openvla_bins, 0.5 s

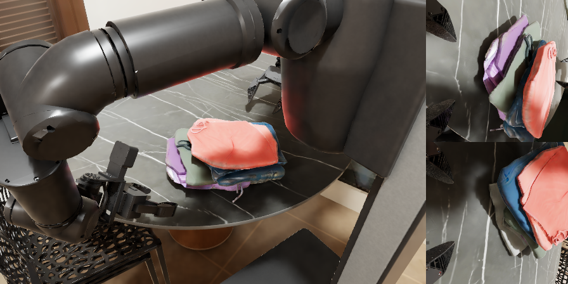R 171 -116 1153, -47 88 2, -82 -45 35, 92. L -126 148 832, 51 12 85, 80 30 -52, 92. Camera 655, 0 -80 -60

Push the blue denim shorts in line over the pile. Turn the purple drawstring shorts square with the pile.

149 135 122 108 136 143 255 115 124 129 137 145 135 255
